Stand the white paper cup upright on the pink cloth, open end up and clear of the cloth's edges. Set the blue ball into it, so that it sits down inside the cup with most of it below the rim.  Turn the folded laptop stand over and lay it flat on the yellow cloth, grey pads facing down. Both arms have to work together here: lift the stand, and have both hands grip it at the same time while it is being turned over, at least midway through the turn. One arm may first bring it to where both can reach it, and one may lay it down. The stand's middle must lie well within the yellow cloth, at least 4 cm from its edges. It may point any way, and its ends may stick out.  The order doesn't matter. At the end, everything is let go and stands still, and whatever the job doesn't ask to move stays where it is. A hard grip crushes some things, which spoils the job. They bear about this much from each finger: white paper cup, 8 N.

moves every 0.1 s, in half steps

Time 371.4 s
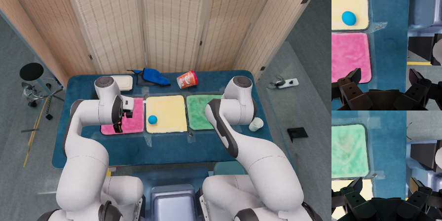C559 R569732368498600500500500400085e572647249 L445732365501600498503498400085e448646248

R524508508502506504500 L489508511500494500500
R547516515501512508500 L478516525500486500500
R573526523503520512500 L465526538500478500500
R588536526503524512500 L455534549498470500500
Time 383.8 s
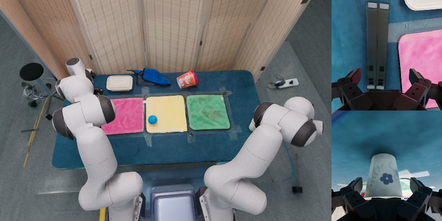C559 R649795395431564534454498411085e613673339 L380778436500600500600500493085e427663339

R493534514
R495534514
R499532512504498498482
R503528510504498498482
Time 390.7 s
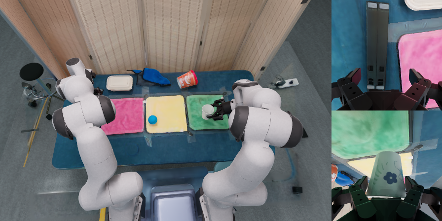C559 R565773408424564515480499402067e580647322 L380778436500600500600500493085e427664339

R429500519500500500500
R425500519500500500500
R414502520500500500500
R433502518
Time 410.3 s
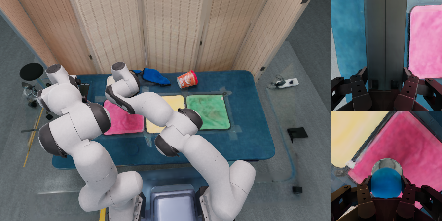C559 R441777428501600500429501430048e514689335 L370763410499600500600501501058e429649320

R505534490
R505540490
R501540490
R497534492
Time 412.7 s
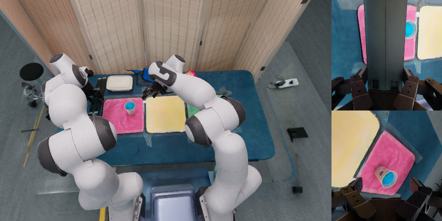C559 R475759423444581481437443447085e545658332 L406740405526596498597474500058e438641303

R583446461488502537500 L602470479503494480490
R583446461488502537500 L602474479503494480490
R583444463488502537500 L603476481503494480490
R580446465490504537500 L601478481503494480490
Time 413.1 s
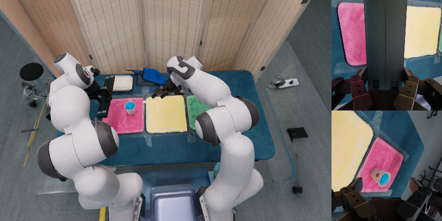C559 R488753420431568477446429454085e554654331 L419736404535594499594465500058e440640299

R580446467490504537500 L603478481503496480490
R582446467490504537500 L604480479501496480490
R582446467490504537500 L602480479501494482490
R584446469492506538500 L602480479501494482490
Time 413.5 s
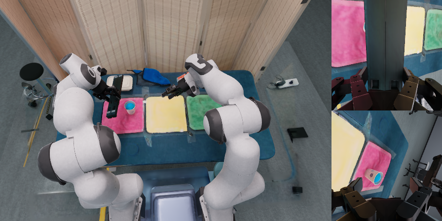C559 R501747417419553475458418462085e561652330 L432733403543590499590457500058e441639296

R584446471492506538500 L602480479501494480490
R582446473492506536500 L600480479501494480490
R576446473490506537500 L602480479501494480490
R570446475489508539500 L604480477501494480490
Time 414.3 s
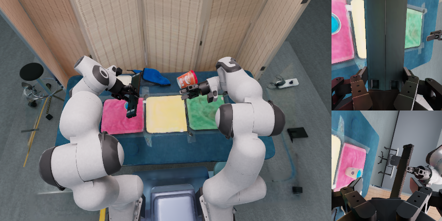C559 R521735412405519477486404477085e571652331 L460728401559581499581441499058e444639290

R513482491492506538500 L596482476501494480490
R508486495489506539500 L598480476501492480490
R508488497490506537500 L590482478499492482490
R504490498490506537500 L592482478499492482490
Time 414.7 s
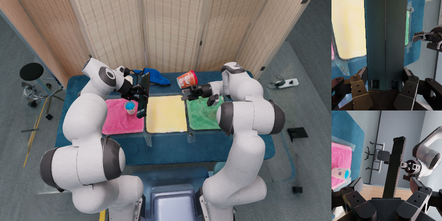C559 R522733410402502480502401484085e573654334 L473725400567574498574433499058e445638288

R502488498489508539500 L594482480501492482490
R500486498492506538500 L587484482501492484490
R498486498492508538500 L589484482501492484490
R496484498489508539500 L591484484501492482490
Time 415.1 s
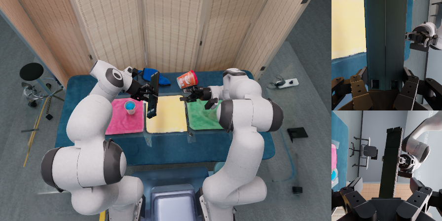C559 R521731410402486484515402490085e574657338 L485722399573569498569427499058e446638287

R496486498490508537500 L585486484501490484490
R496486496489508541500 L587486484501490484490
R496484496487510545500 L589486484501490484490
R498486498492510538500 L569490485501490488490
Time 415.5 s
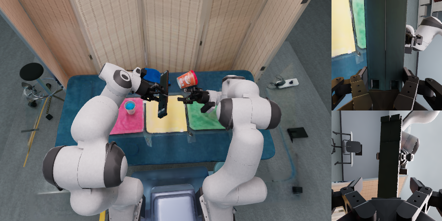C559 R520729409407466490535406497085e575660342 L500719397579561498561421499058e447638286

R498488498489510539500 L559492486501492490490
R498484498487512543500 L549492487501492490490
R480470499489510539500 L533494490501490492490
R466464498492508530500 L519500491500490496490
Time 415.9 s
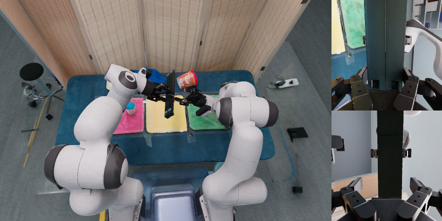C559 R518727409413451496549413501085e576663345 L507718397582557498557418499058e448638286

R460460497497504520500 L507504492500490498490
R466460496499504514500 L503504492500492500490
R474462496499502508500 L503502492500492500490
R478464497 L503502492500492500490
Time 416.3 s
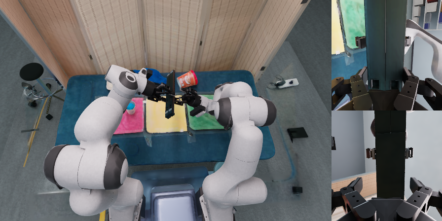C559 R512724409417444498556417502085e574664345 L507718397582557498557418499058e448638286

R480464495 L503502492500492500490
R480466495 L503500492
R478468495 L500498494
R478472497
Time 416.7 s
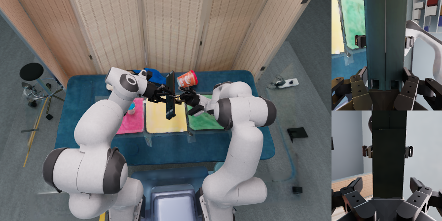C559 R509721409418443498557418501085e573662344 L508718395582557501557418501058e448638284

R478474497
R478474497
R484478497 L500502504
R488480497 L500502504
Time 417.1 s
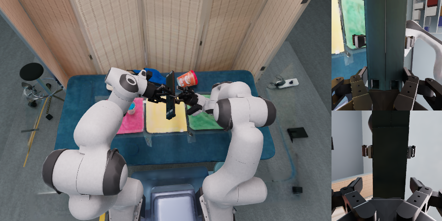C559 R507720409418443498557418501085e573661343 L508718395582557501557418501058e448638283

R494482498 L500502504
R496484498 L500502504
R496484498 L500502504
R496486498 L500502504
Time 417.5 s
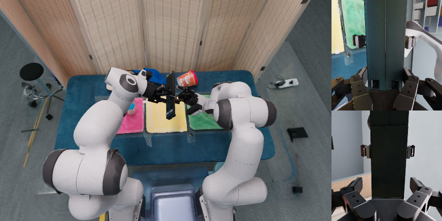C559 R507719409418443498557418501085e573661342 L508718395582557501557418501058e448638283

R496490498 L500502504
R498494498 L500502504
L500502504
L500502504
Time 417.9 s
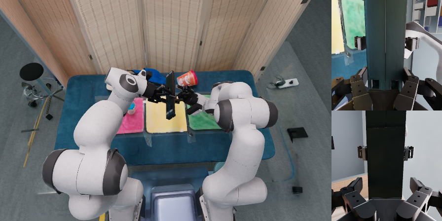C559 R506717408417444499556417501085e572659341 L508718395582557502557418501058e448638283

R500504502
R500504502
hold
hold
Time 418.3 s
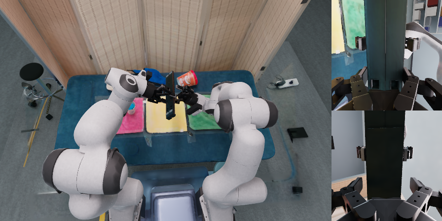C559 R506717408417444499556417502085e572659341 L507718395582557501557418502058e448638283

L502498502
hold
hold
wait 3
R500502502502500502460
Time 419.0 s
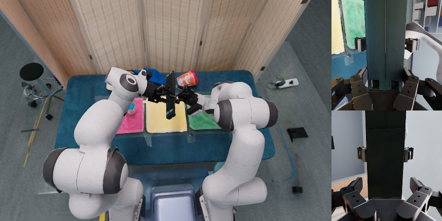C559 R506717408417444499556417502084e572659341 L508718396582557501557418502058e448638284

R500502502502500502460
R500502502502500502460
R502502502502500502460
R502498502502500502460
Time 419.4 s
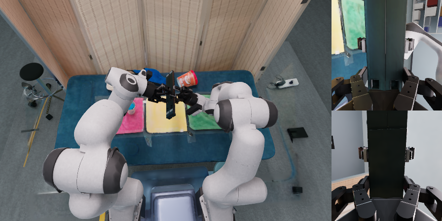C559 R506718408417444500556417502059e572659341 L508718396582557501557418502058e448638284

R502498502502500502460
R502498502502500502460
hold
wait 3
R504498500503500492490 L500500496501502490490
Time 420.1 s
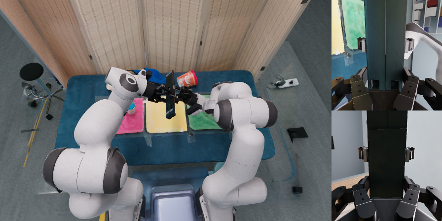C559 R506718409417444499556417502059e572659341 L508718396582557502557418502058e448638284

R504498500501500482490 L502500496501502480490
R502498500502500464490 L502498496501502462490
R504498496501500450490 L503496492499502448490
R503492492500498440490 L503490488498502440490
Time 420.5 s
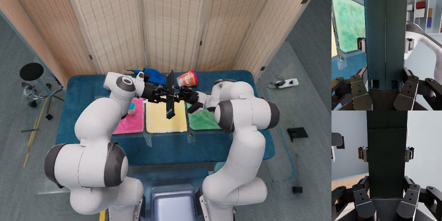C559 R506719410412452498548412500059e573658339 L507720397588548503548412500058e447638287

R505488490498500436490 L503484486498502436490
R505484486498502436490 L503482482498502436490
R507488484498504436490 L505484478498504436490
R507490482498504438490 L505486478498504438490
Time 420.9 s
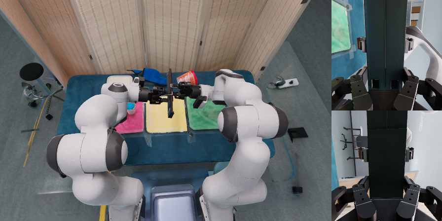C559 R505719411401484496516401499059e572648325 L507719398599516504516401499058e446640298

R509492483498504438490 L506490476498504438490
R509494483498506438490 L505492478498504438490
R509496483498506438490 L505494478498504438490
R509496483500506438490 L505494478498506438490
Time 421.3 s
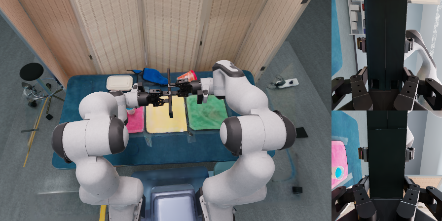C559 R505718410401513496487401499059e571643313 L507718398599486504486401498058e445643311

R509496485500506438490 L505494480500506438490
R509496487500506438490 L505494482500506440490
R509494489500506440490 L505494484500506440490
R511494493502506446490 L505494488500506446490
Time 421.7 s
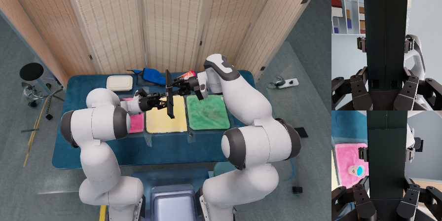C559 R505719409409542495458409498059e570640304 L507718397591458504458409498058e445649324

R512494495501508452490 L507494490501506454490
R512494495502508468490 L507494490500506468527
R512492497501508482490 L509494493501506482527
R512490495501508490490 L509494491501506490527
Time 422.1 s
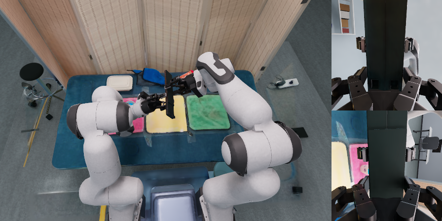C559 R505719409416554496446416498059e569640301 L507717396583444503444417497071e444655333

R514490495501508492490 L509494493498506496521
R530486500503506492490 L484514495498504500507
R546482503503506490490 L460530493
R545502511505498480490 L433530488497502512500
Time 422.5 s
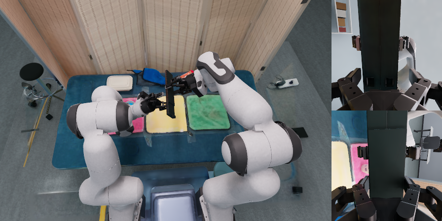C559 R506720410417556496445417497059e569640301 L505717396582443502443418497085e443655333

R539522517510492471490 L413530478496504526500
R527526518508492472490 L423522479498504528500
R514546529510490471490 L424506473498504534500
R508562537510488467490 L428496469497504540500
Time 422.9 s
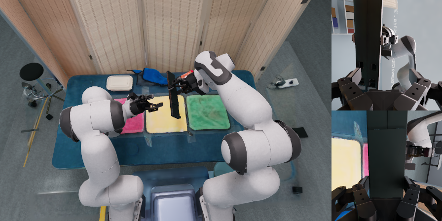C559 R510724411425566494435425490059e569640303 L491720395587451502451413496085e439654331

R503566538510488469490 L440492468495506540500
R499570542510486467490 L432488465493504542500
R499574546510484465490 L426490461491502544500
R501564544512486469490 L434494462491502540500
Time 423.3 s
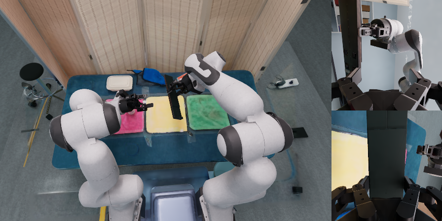C559 R509733414435576491426435482059e567642309 L481719393594465501465406496085e437649323

R499564544512486469490 L429494459491500542500
R499566542512486467490 L425496457491500544500
R501558538512488469490 L434498462491500540500
R497564540512486467490 L428496463491500540500
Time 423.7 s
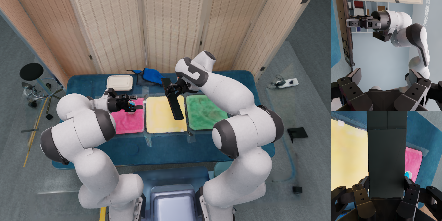C559 R508746419450586489419449471059e564645317 L468717389599484501484401497085e435644312

R495570540514486465490 L424496463491500542500
R495560538514488469490 L436498470492500538500
R490566535514488471490 L445498476494500532500
R488572535512488473490 L455500479494500528500
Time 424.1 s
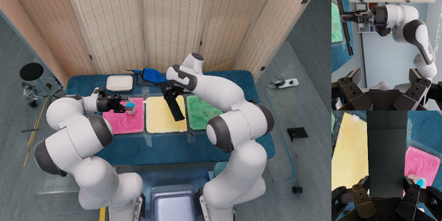C559 R506757422464593490416463461059e560648324 L458715385600498502498400497085e435642304

R488580537514488471490 L461504481492500526500
R492558532511492479490 L471508484493500522500
R488562531511492479490 L483508489493500516500
R488564529512490477490 L491508489493500512500
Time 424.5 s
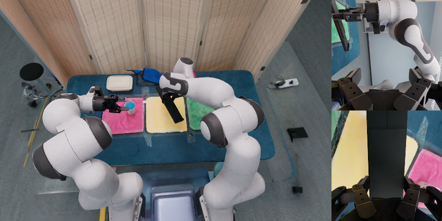C559 R504768423475596491415473455059e556653330 L454715385600504502504400497085e435641301

R486572531514488473490 L495508490493500510500
R488554529513492479490 L495508490491500509500
R488560529514492477490 L495508490493500510500
R490564531514490475490 L497504492493500508500
